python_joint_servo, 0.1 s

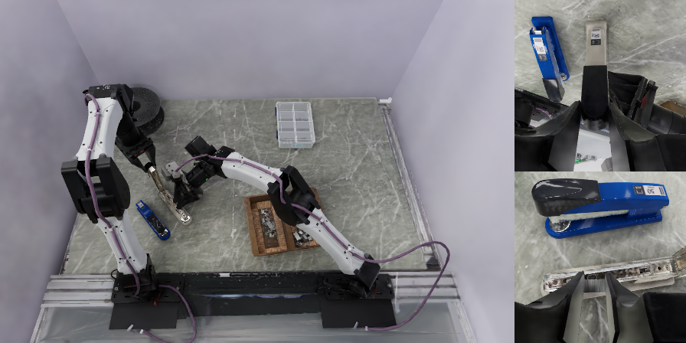R joints 52 152 131 -33 -61 -49, 255 243 52, -52 76 -40, 83 55 -3, 21. L joints 8 113 109 -90 3 -34, 328 319 163, -6 -6 -100, 66 -75 0, 27. Camera -177 12 962, 51 -2 -86, -2 -100 2
right.servo_j([0.907, 2.653, 2.282, -0.584, -1.067, -0.855])
right.gripper.move(0.021)
left.servo_j([0.131, 1.973, 1.901, -1.569, 0.045, -0.597])
left.gripper.move(0.027)

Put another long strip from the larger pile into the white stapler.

right.servo_j([0.904, 2.628, 2.281, -0.582, -1.110, -0.843])
right.gripper.move(0.015)
left.servo_j([0.130, 1.975, 1.899, -1.542, 0.014, -0.609])
left.gripper.move(0.016)
